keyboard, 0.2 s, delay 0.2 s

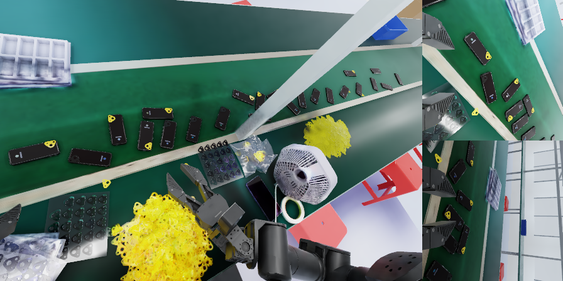R 102 562 161, -62 28 73, 76 0 65, 43. L -261 557 61, 21 74 63, 95 -1 -30, 75. Camera 691, 31 85 42, 94 -34 0

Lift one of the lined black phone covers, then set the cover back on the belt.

R> a11 s4 i1 j1 x1 L> a1 f6 w11 e1 x1
